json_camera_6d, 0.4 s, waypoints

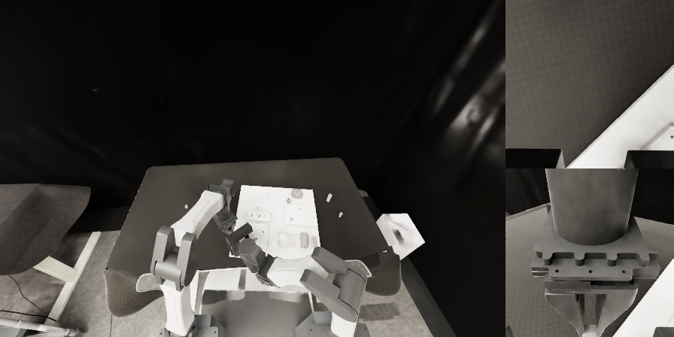R -83 286 832, -56 -38 74, 81 -44 39, 34. L -98 267 846, -6 62 78, 81 -43 40, 10. Camera 865, -2 -70 -72
{"right": {"position": [-0.083, 0.286, 0.832], "rotation": [-0.175, -0.817, -0.549, 0.809, -0.437, 0.393], "gripper": 0.034}, "left": {"position": [-0.098, 0.267, 0.846], "rotation": [-0.588, -0.654, 0.476, 0.807, -0.430, 0.405], "gripper": 0.010}}

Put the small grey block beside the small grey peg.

{"right": {"position": [-0.077, 0.291, 0.825], "rotation": [-0.176, -0.817, -0.549, 0.808, -0.438, 0.393], "gripper": 0.033}, "left": {"position": [-0.098, 0.267, 0.846], "rotation": [-0.588, -0.654, 0.476, 0.807, -0.430, 0.405], "gripper": 0.000}}
